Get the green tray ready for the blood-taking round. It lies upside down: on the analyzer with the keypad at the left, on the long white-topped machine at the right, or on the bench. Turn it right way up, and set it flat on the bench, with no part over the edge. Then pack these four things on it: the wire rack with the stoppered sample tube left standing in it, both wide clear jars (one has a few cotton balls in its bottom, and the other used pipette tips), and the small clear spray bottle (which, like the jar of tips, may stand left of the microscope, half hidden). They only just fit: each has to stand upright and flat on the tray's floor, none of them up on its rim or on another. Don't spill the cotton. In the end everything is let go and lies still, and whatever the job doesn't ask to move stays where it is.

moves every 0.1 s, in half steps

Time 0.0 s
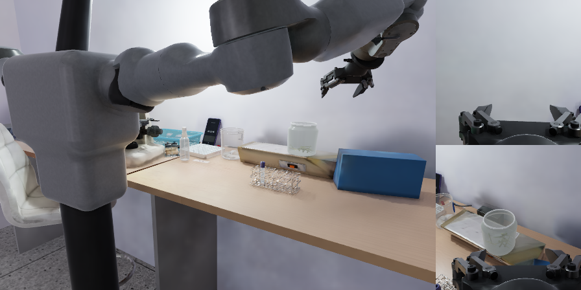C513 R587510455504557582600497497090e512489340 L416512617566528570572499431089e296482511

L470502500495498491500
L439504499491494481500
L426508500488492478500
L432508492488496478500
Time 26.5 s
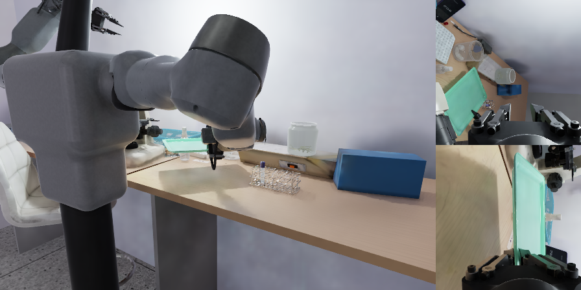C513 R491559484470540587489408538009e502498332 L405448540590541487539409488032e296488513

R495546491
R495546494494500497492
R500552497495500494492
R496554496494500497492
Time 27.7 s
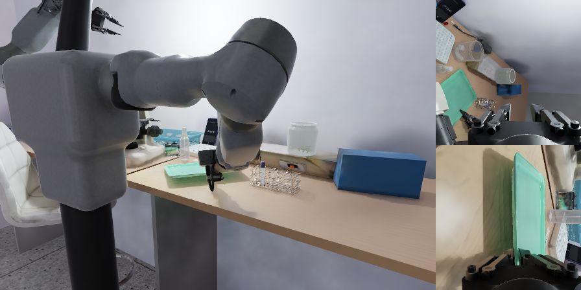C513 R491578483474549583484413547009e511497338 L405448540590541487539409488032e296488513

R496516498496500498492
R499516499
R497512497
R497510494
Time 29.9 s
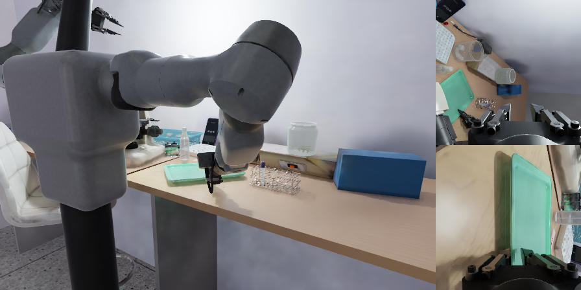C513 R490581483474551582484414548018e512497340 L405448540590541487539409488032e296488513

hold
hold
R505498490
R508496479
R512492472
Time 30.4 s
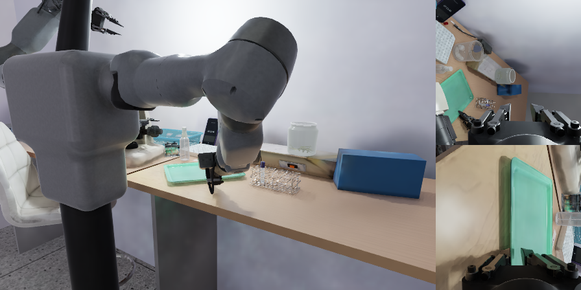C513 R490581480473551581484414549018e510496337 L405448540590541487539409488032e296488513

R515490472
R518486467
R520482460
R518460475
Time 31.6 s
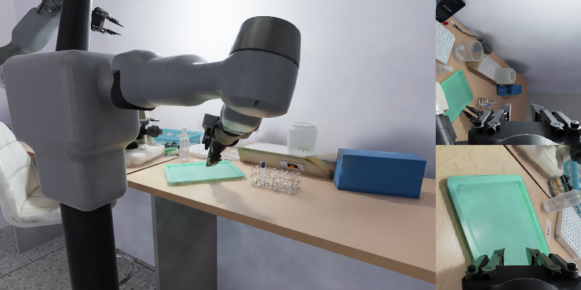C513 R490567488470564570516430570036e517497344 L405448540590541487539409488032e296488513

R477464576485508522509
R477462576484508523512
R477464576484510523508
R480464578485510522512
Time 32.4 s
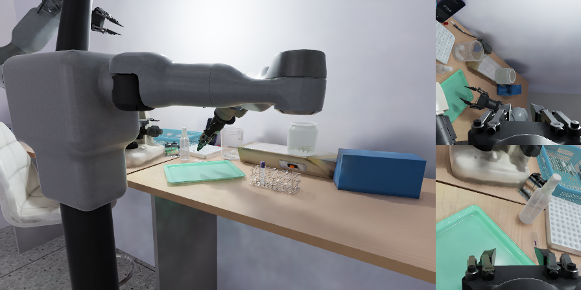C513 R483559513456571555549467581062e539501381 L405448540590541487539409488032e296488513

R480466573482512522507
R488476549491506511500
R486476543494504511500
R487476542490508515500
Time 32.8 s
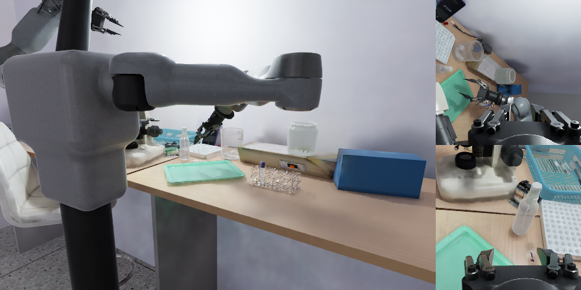C513 R480556522450571550556483581067e542500394 L405448540590541487539409488032e296488513

R490476545492508512500
R493482531495504507500
R493482525497504506500
R493480525495504507500
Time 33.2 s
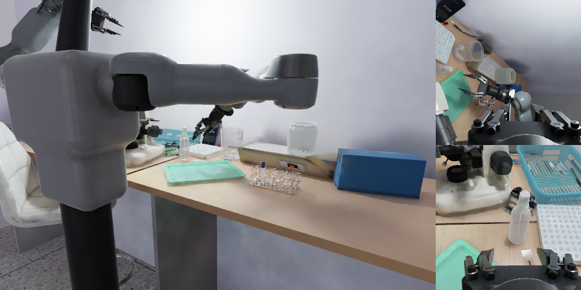C513 R479554527447570548560492580067e542500402 L405448540590541487539409488032e296488513

R493480525497504506500
R495482521497504506500
R495484518498504504500e501478518
R496484520498504504500e499472517
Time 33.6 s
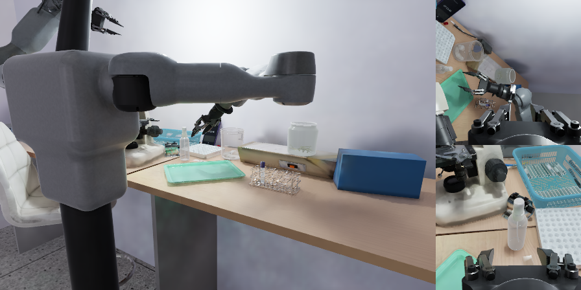C513 R478552530445569546562498578067e542498406 L405448540590541487539409488032e296488513

R498484518497504503500
R498486518
R497490511
R500492506
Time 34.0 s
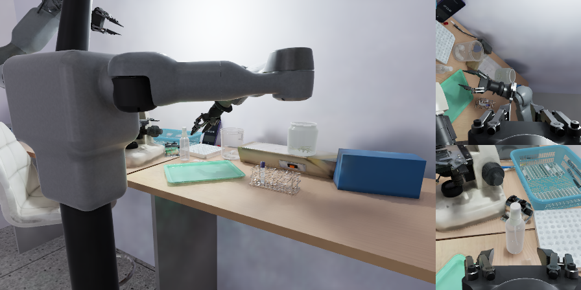C513 R477551532444569546563500578067e542496408 L405448540590541487539409488032e296488513

R501492504
R501492504
R501494504
R500494503
R499496501
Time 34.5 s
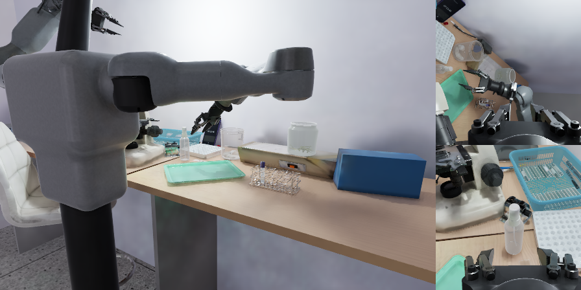C513 R477550532445569546563499577067e542496409 L405448540590541487539409488032e296488513

hold
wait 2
R479512519
R459526535
R459526527497498503500
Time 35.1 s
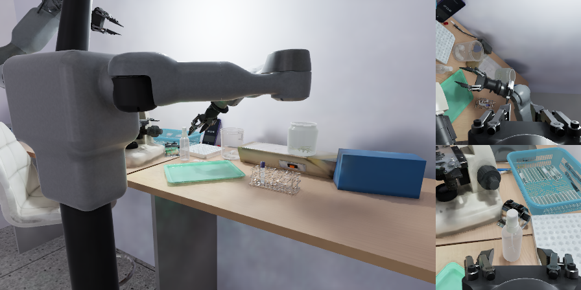C513 R473552537445569547564499577067e542496413 L405448540590541487539409488032e296488513

R459528527
R462530535e493484548
R462526524e494476541
R475524517
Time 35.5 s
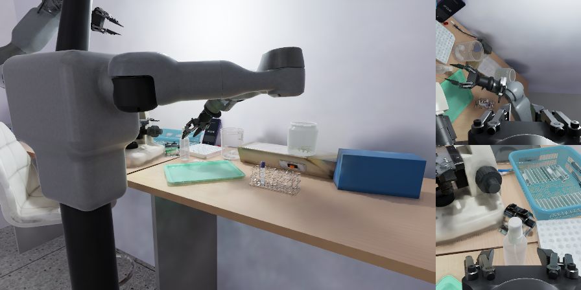C513 R466557542444569546564500577067e541495421 L405448540590541487539409488032e296488513

R479524519
R478526515
R486518508e495482518
R490514507e495476515
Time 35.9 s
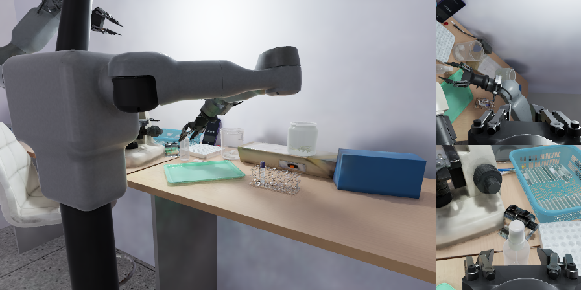C513 R463561545444569546564500577068e540494425 L405448540590541487539409488032e296488513

R494512508
R491512508
R490512507
R490514507e495484515
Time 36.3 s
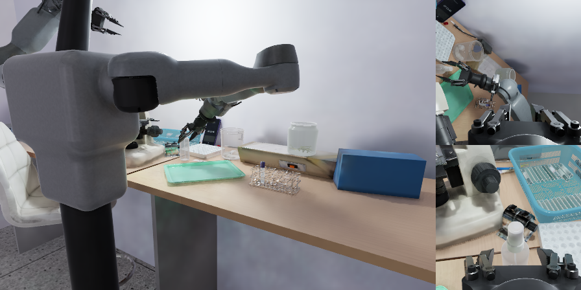C513 R461563546444569546564500577068e539492428 L405448540590541487539409488032e296488513

R490516507e494480517
R495512507
R498506504501500499460
R500502503501500499460
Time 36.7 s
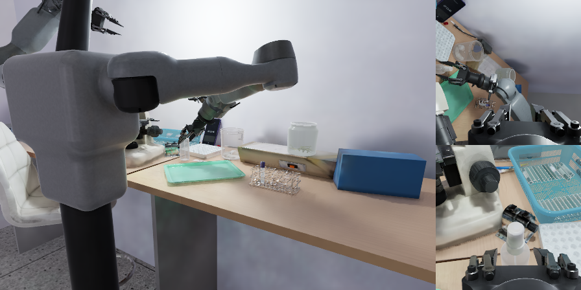C513 R460564547444569546564499577049e539490429 L405448540590541487539409488032e296488513

R499504499500500500460
R499504499500500500460
R499504499500500500460
R499502499500500500460
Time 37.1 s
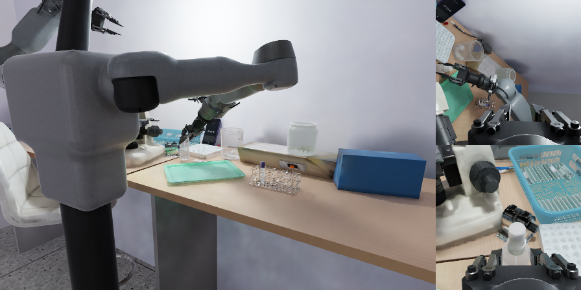C513 R460564547444569547564499577040e539490429 L405448540590541487539409488032e296488513

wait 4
R501480499
R503458497
R529452487500506500490
R552458477503512500490
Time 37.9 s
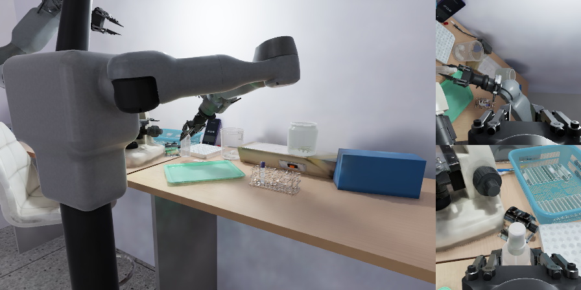C513 R463559544445570547565500576040e539488425 L405448540590541487539409488032e296488513

R563466468503516500490e511476427
R543474479503510500490e505472452
R546476482501510499490
R558478477501514499490
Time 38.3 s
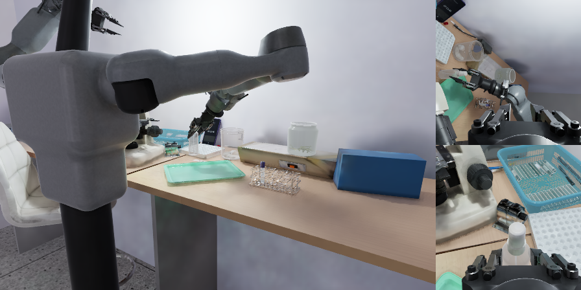C513 R473556538450570551571500570040e541485414 L405448540590541487539409488032e296488513

R569478472503516500490
R550482481503512500490
R549490479503512500490e499490452
R556496472501514499490e497492443
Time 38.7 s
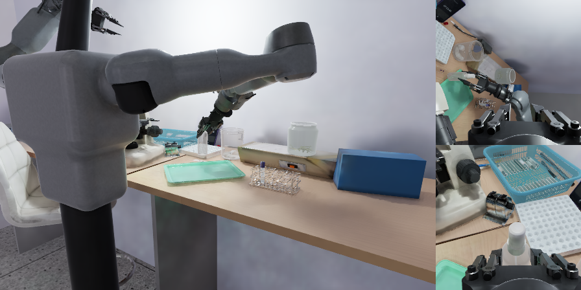C513 R483555533454569556577500563040e541485403 L405448540590541487539409488032e296488513

R566496469501516499490
R549492479503510500490
R539500480501508501490
R533504480500506500490
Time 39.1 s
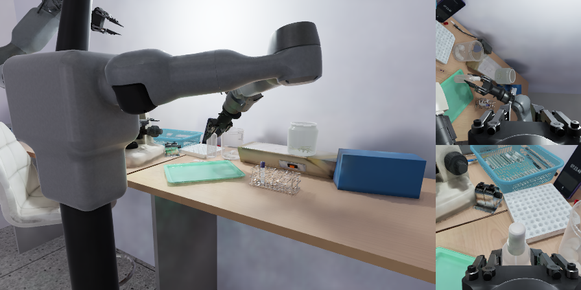C513 R492556528458569558581500558040e541487394 L405448540590541487539409488032e296488513

R529506481501506499490
R525502488
R520502489503504500490e495492480
R519498494e495488486
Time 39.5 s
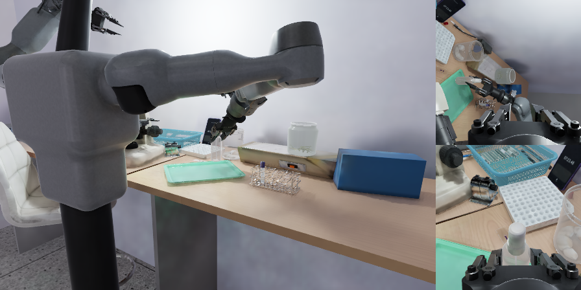C513 R496559524460569560583500556040e540488389 L405448540590541487539409488032e296488513

R516496494501504499490
R514494498
R513498496
R514498495501502501490
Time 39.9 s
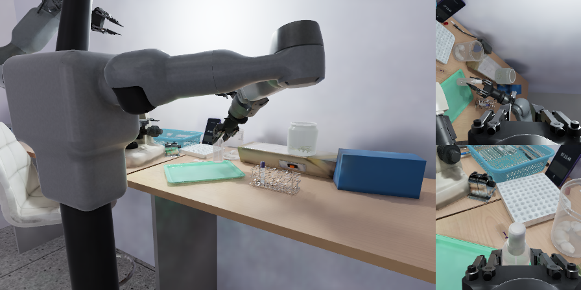C513 R498559522461570560584500555040e540488387 L405448540590541487539409488032e296488513

R513496499
R510494502
R506492503
R504492504e499490501
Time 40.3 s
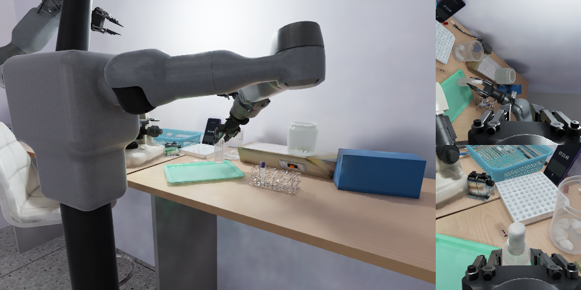C513 R499560522460569560584501554040e539488386 L405448540590541487539409488032e296488513

R504492504e499490501
R504492507
R503494506
hold
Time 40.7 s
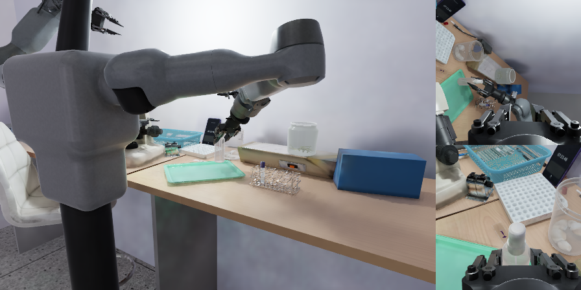C513 R500559522461569561584500554040e539488386 L405448540590541487539409488032e296488513

hold
hold
hold
hold
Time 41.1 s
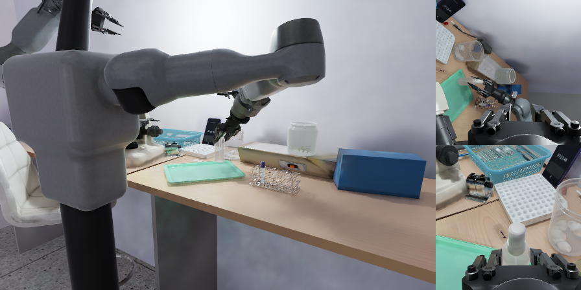C513 R500559522461569561584500554040e539487386 L405448540590541487539409488032e296488513

R500508503
R500514503
R499518501
R499518499
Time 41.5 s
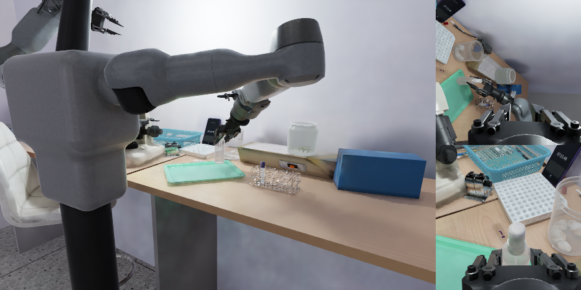C513 R500561523461569561584500554040e540487387 L405448540590541487539409488032e296488513

R499518499
R500518497
R500516497
R499512499499500499518e500490506
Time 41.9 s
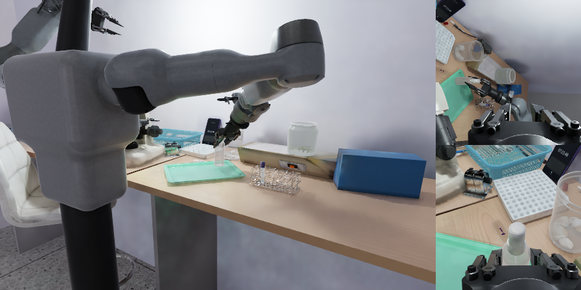C513 R500563523461569561584500554041e540487388 L405448540590541487539409488032e296488513

R500506500499500499518e498488504
R499500499500500500516
R499500499500500500506
hold
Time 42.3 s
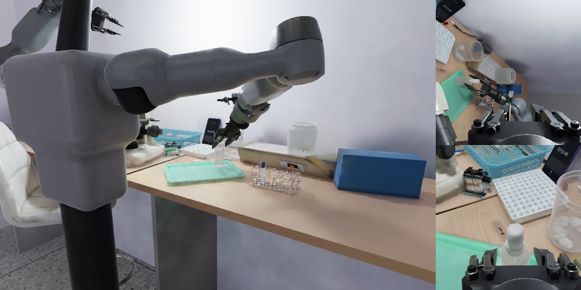C513 R500563523461569561584499554057e540486388 L405448540590541487539409488032e296488513

hold
R500504497
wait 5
R509482483
R521462467
R531448466
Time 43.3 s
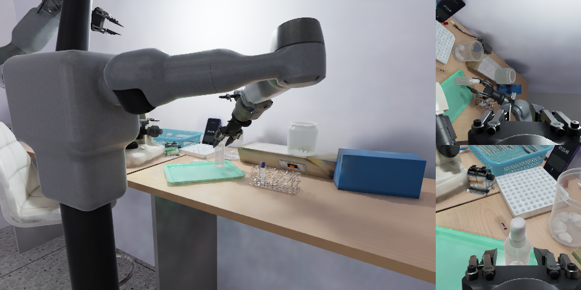C513 R502560518461570560584500555058e539488383 L405448540590541487539409488032e296488513

R534446466501500499500
R544460462495496491509
R555472462491492487509
R558478468489492485506
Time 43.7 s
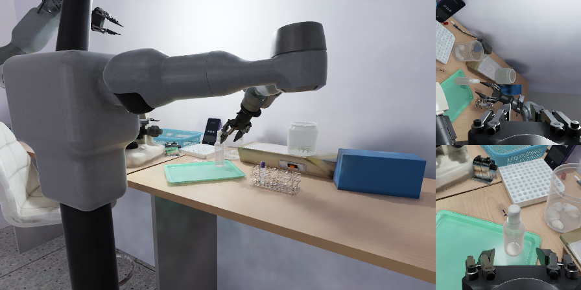C513 R510555509463576553581499559065e537490377 L405448540590541487539409488032e296488513

R559486464489492485512
R557492458486490485511
R557496458486492485508e497480500
R554498458486490485511
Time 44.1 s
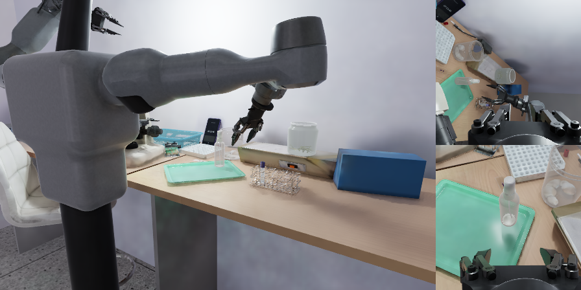C513 R521555499467585542576497565078e537488376 L405448540590541487539409488032e296488513

R554496455486488485509
R553498457488490484506
R549500452488490484505
R544500448486490485500
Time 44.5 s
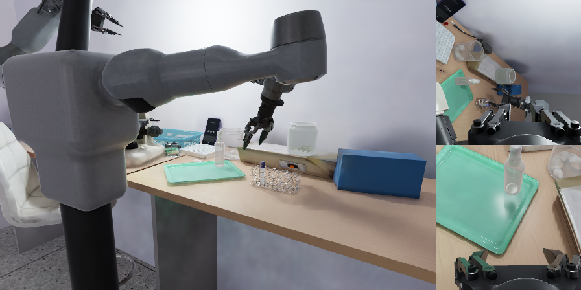C513 R531556488475592529570496571086e536486376 L405448540590541487539409488032e296488513

R546500449486490485500
R544502448486490485500
R542504445486490485500
R535502449489490488500e492484488
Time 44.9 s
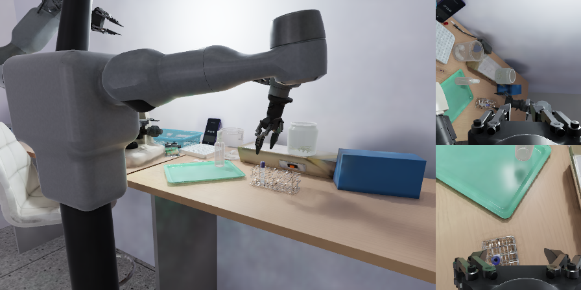C513 R540558476483597517564498577088e535486374 L405448540590541487539409488032e296488513

R521500470493494493500e492476491
R519496474493496493500
R517498471493494493500
R514500474493494493500
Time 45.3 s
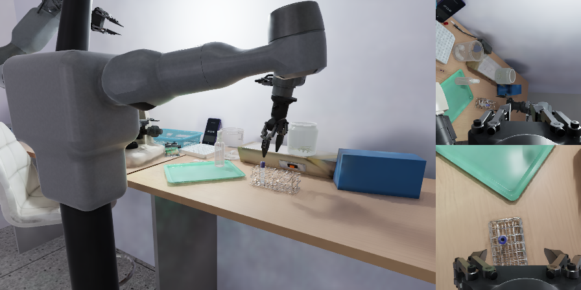C513 R543558470487598511561499579088e534483372 L405448540590541487539409488032e296488513

R511500479495496494500e493478493
R511498482497496494500
R509496486499496496500
R506498489497496497500e492470497
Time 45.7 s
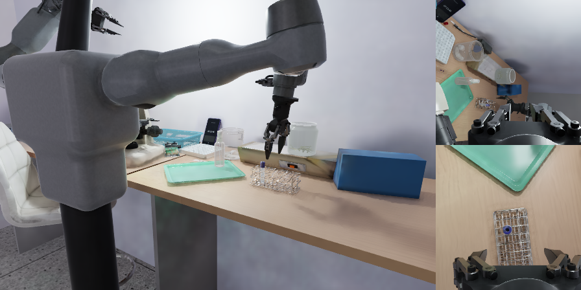C513 R545559466489599509559499581088e533481371 L405448540590541487539409488032e296488513

R508498488e490460501
R512496486496498496500
R510496488497498494500
R505496493
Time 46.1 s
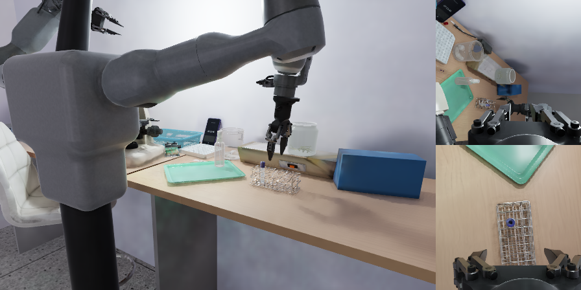C513 R547559464492599506557499582088e532476371 L405448540590541487539409488032e296488513

Re494478503
Re496478504
R506496497
hold
